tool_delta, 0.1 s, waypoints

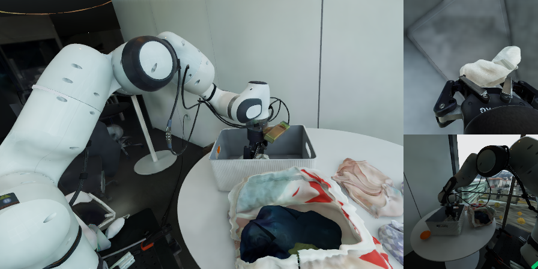R 142 495 748, -9 99 6, -71 -2 -70, 87. Camera 556, -8 40 92, 98 20 0

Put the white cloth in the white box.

R511500508503512507501
